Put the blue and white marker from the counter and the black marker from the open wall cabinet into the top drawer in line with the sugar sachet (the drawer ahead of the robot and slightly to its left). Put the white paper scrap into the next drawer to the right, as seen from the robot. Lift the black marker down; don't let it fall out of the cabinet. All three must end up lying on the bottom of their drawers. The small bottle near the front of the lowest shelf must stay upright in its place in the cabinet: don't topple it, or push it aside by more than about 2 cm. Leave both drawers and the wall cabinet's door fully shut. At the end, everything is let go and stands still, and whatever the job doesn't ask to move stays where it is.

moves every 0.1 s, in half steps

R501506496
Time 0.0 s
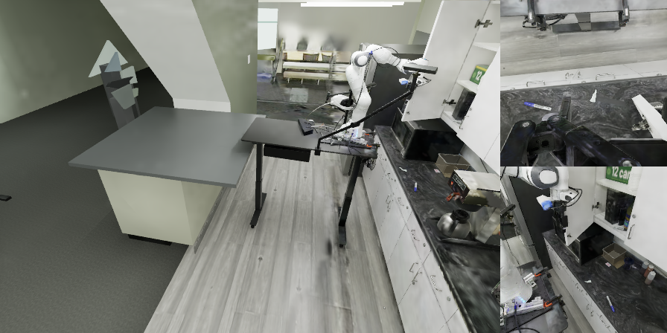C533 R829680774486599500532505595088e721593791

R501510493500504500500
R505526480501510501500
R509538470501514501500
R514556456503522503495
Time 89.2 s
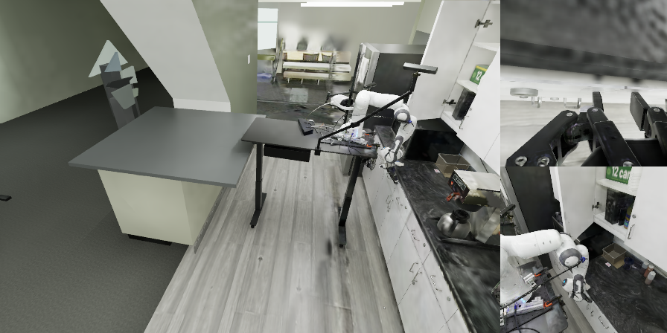C533 R847857727538581456481461410034e816690749

R530498500500498492500
R524498500498498493500
R517498502
R510498504
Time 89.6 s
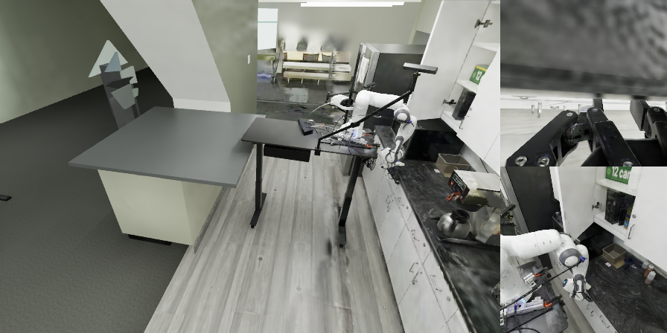C533 R849856727541580456480461410034e816690750

R507498504
R506498503
R506498503
R506498503
R506498503
R506498503
R506498503
R506498503
R506498503
R506498503
R499498504
R492496506
R475484512
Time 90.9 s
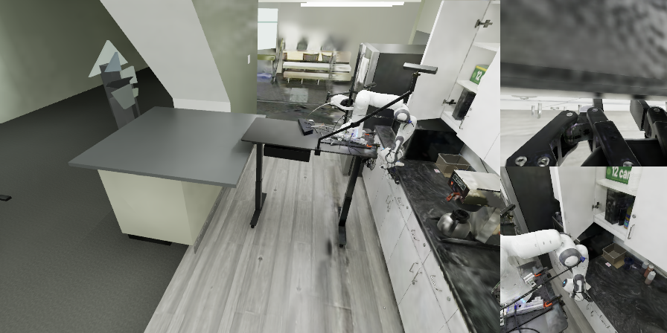C533 R849856727542580456480461410034e816690750

R458470516
R444438522503502503484e522426518
R429406527506504505484e525392520
R420368527507506510475
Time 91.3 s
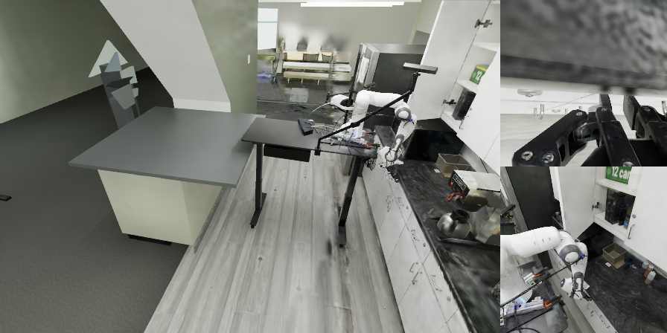C533 R848851729544578456479462410019e818685752

R418338527508508512486
R429364518506508511483
R416358518506508517492
R400356520508508521495
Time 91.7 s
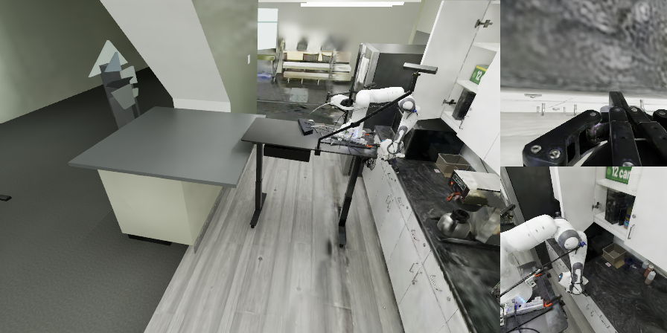C533 R846833731543579458479463409000e820667754

R403388517506508520500
R398378523509508522500
R392366528510508525500
R401394525508508524500
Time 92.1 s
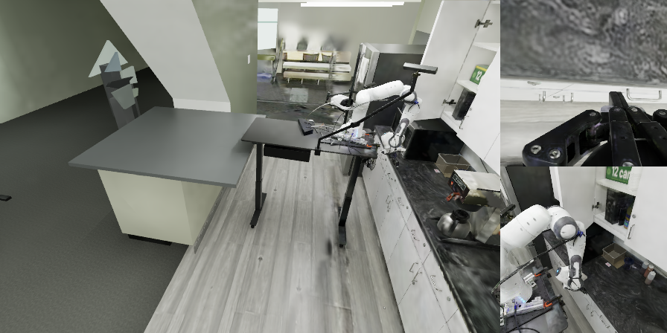C533 R841818733539583460480465408000e818651755

R400380535509508522500
R397368544509506522500
R404396539508506521500
R406384549509506517500e429374506
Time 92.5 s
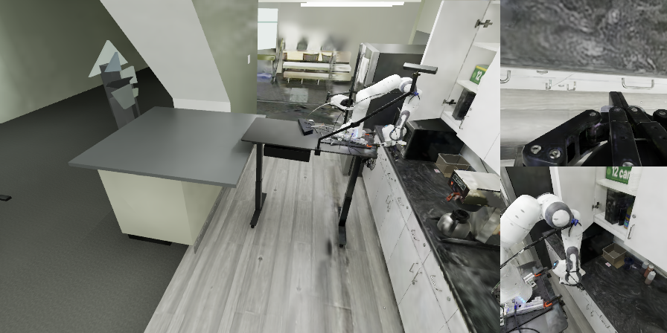C533 R836804738536586463480469407000e813635758

R405376559509504514500e414368505
R410402550509504514500
R413394564510504507500
R418386577511506502500
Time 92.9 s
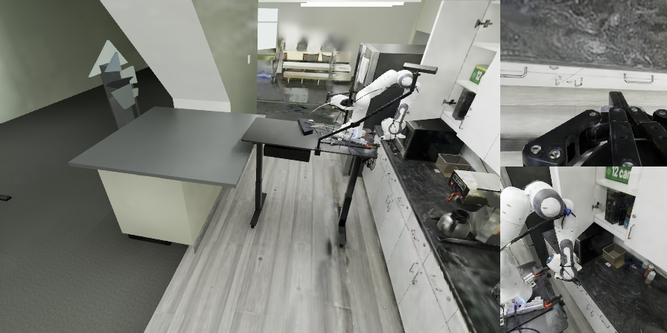C533 R833791745537587467480472406000e805622761

R425380599514508494500
R431404578513508495500
R437404583511510488500
R450406590509512481500
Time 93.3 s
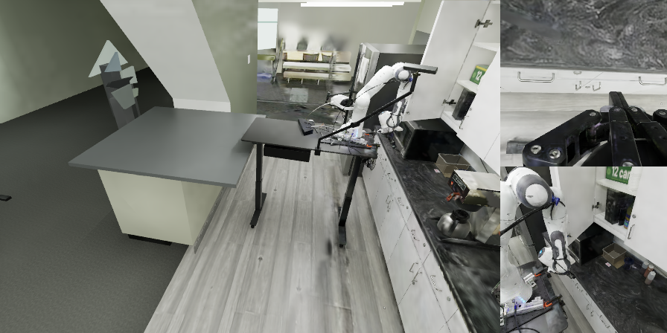C533 R832778759543586473477481404000e796611766

R462404603509514473500e406420558
R471410599506514470500e413430562
R475420583503514473500
R476430565500516476500
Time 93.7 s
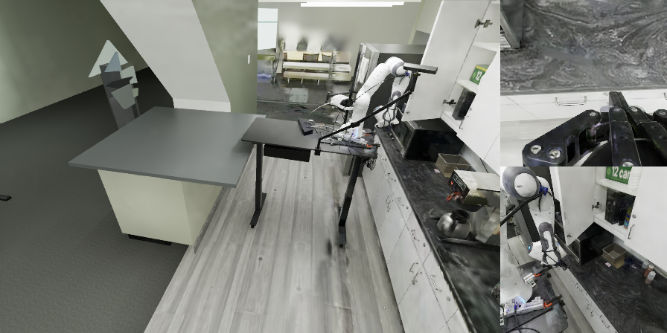C533 R836767776557578476471492405000e788603774

R466450534498514485500
R480446539498516482500
R496438548496520478500
R517428559495524473500
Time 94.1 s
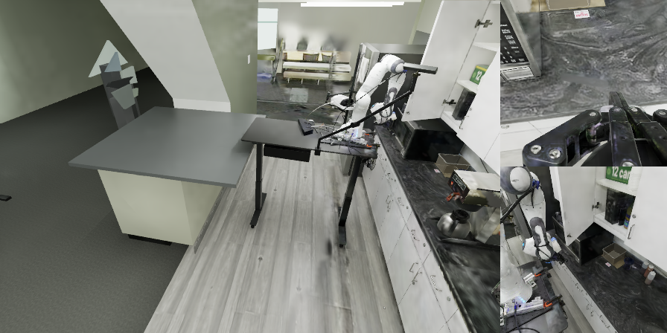C533 R842758787566570472464498407000e784600781

R530420565493524472500
R539418555493526475500
R546420542491528478500
R551424525488532483500
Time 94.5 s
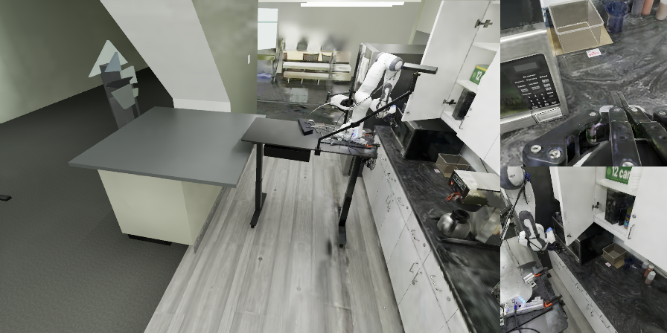C533 R854745800575556464453506412000e779598789

R553428513485534489500
R552432502484534494500
R554436495483534498500
R549440485483532504500
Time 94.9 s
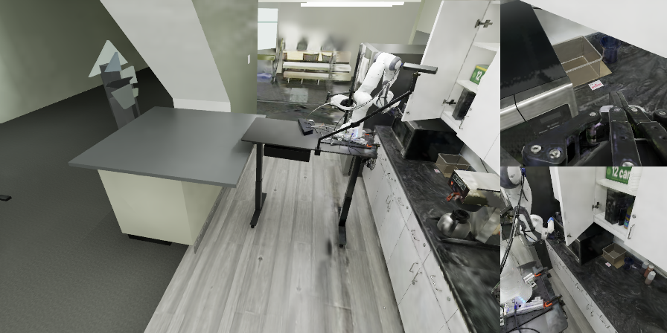C533 R866732806575547453443509419000e778598792

R546446480483532506500
R541454473483530509500
R538462467483530512500
R528476466485528516500
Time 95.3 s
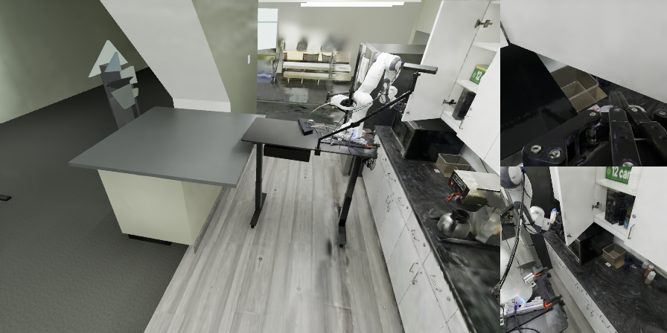C533 R879717807570539440432509427000e779599793

R520486464487526518500
R506502464488520519500
R494512465489516520500
R482524467492512520500
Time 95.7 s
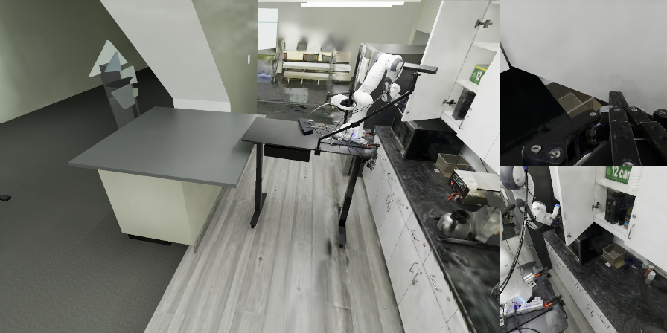C533 R885711806565538434427508432000e781600793

R473530467492510520500
R470534467494508519500
R468534467494508519500
R468532467494508519500
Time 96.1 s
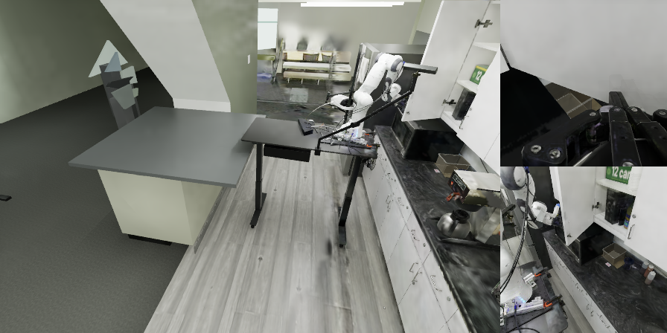C533 R886712806564538434426507433000e782600793

R468532467494508519500
R472528471494506516500
R479520478495504512500
R487510485497502506500
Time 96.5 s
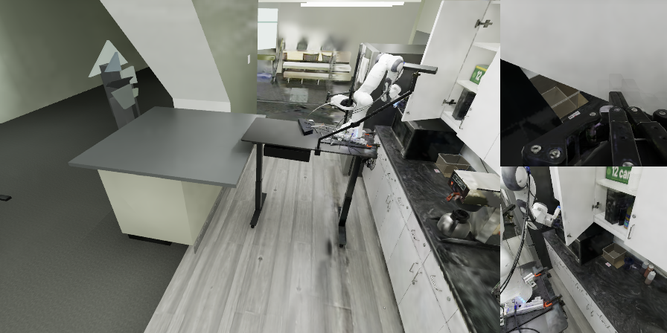C533 R882715803560540431424501435000e783601793

R494502492
R498496496
R500496500
R500496503
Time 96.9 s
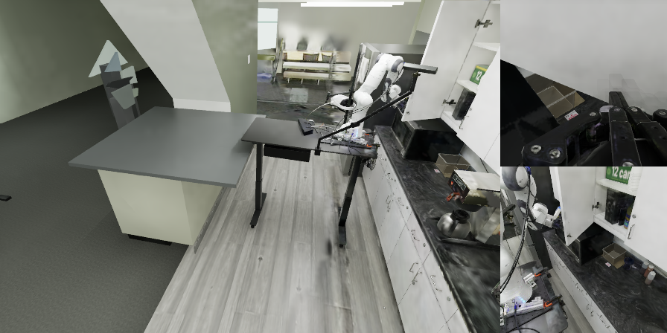C533 R882716802559541430424500435000e783601792

R500496503
R500496503
R500496503
R500496503
R500496503
R499496501
R500496500
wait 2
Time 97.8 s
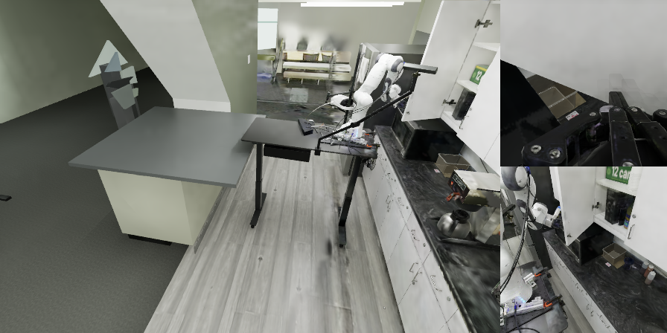C533 R882715802559540430424500435000e783601792

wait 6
R501500499
R501500493
R505500483
R506500476500498500500
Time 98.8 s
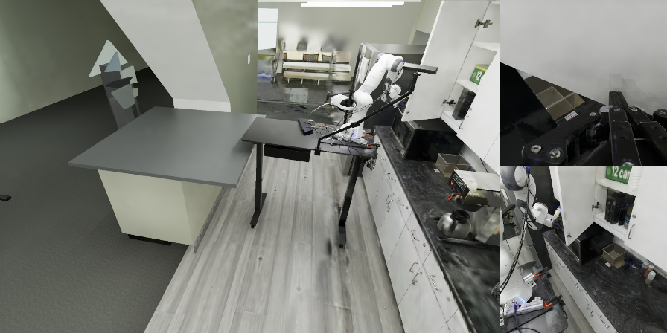C533 R882715801559541430424500435000e783600792

R509500467500494500500
R511500464500492500500
R515498457499488499500
R516496453499488499500
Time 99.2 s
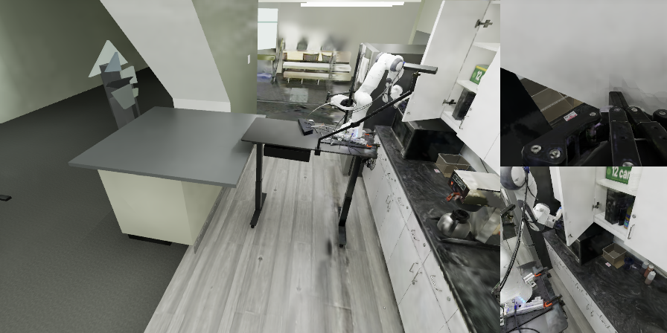C533 R882716796560542432425500434000e781599790

R520496437499490499500
R524496427499490499500
R531496417497492497500
R534496407497494497500
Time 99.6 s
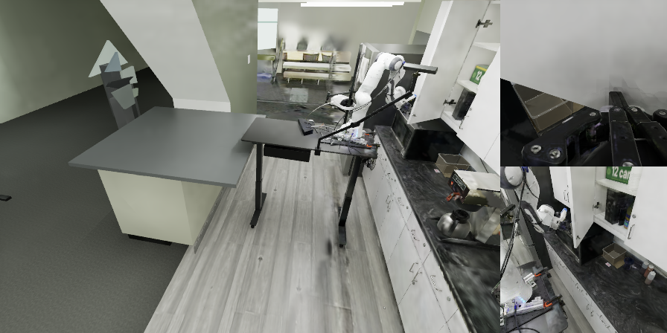C533 R886716787563542435428500431000e779598788

R528496428
R534498428
R540498430499494499500
R538498448500494497500
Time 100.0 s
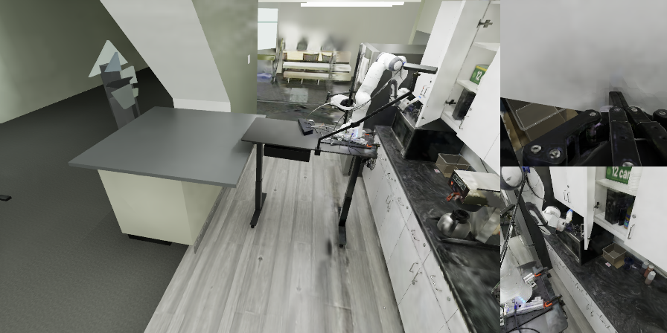C533 R889715775563542435428499430000e778598784

R547498443500494497500
R558498437
R555500450
R566502444
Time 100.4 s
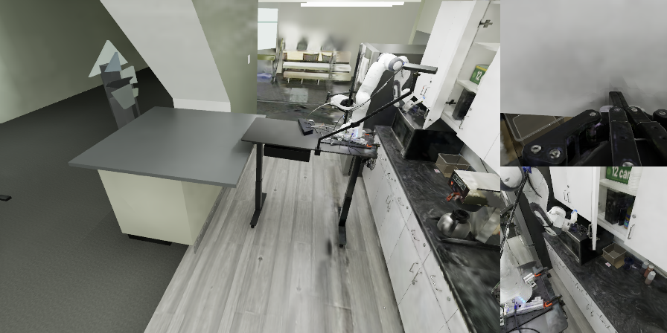C533 R893714768564541435429500430000e779598782

R577508440500494500500
R569514455
R579516447499494501500
R587518444499494501500
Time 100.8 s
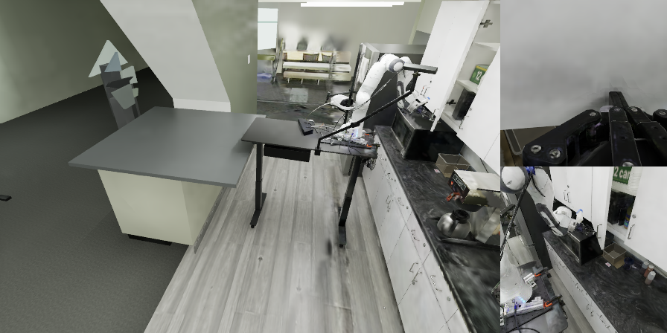C533 R900713759565541436430501429000e781599779

R578518457497494503500
R586520454497494503500
R592520454497494503500
R579520464497494503500
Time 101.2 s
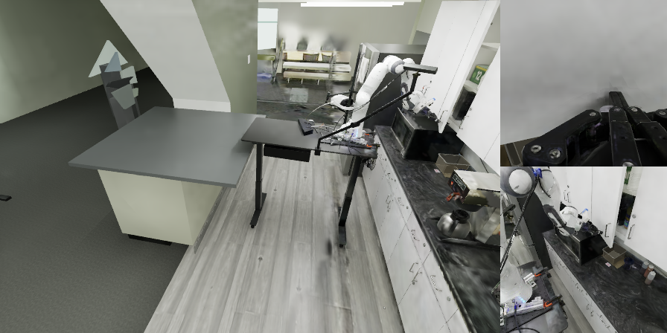C533 R908713753566541437430501428000e786602775

R581520466497494503500
R578522469497494503500
R568522476497494503500
R564522478497494503500
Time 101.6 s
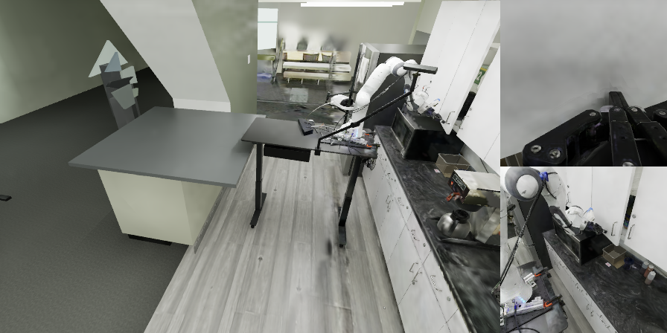C533 R915713749566541437431502428000e790605773

R559522481497494503500
R552522485496494502500
R549522485496494502500
R546524488497494503500
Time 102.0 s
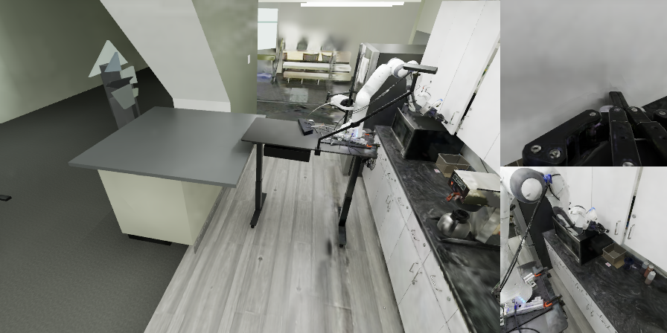C533 R920713748567541438431502428000e792607771

R541522488497496503500
R538522489497496503500
R536522490497496503500
R536522490497496503500
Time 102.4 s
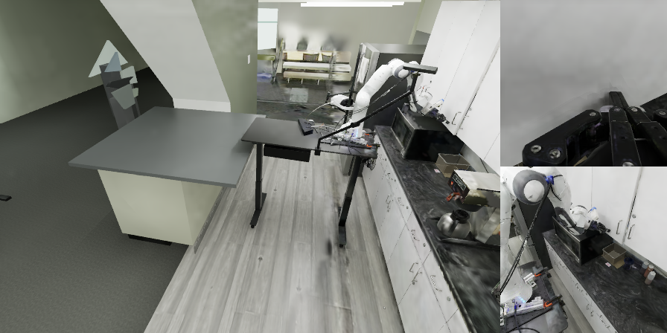C533 R922713747567541438431502428000e793608771

R534522490497494503500
R534522490497496503500
R531522490496496504500
R529522492494496503500
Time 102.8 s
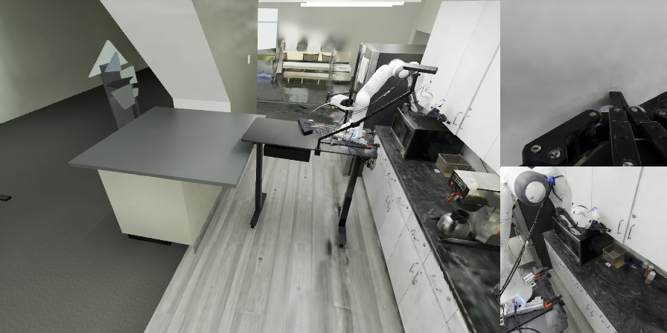C533 R923713746567541438431502427000e794608770

R527522492497496503500
R525522493497496503500
R522522493497496503500
R522522493497496503500
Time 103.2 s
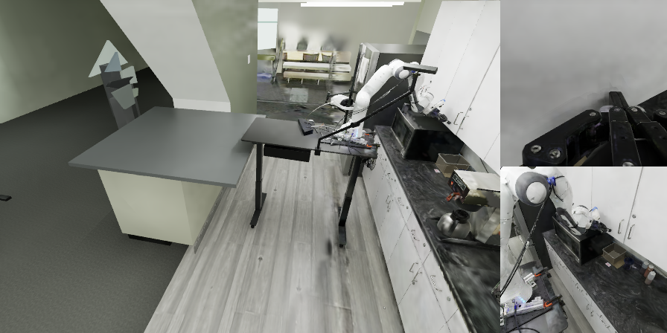C533 R924713746567541438432501427000e795609770

R521520495
R517516496
R510508501
R511500502
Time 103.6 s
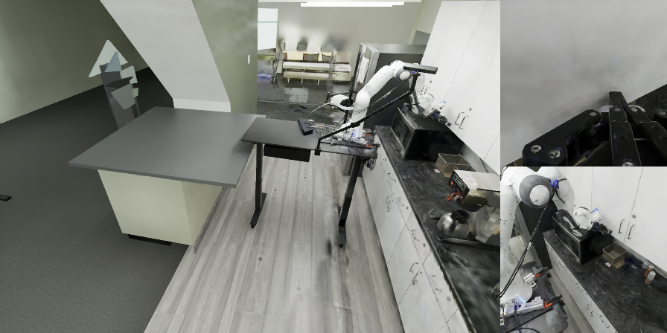C533 R925716745567542439432500426000e797611769

R511494502
R511494502
R511494502
R511494502
R511494502
R511494502
R511494502
R511494502
R506490508
R498486514
R480474531
R461462548
R439450563499500499515
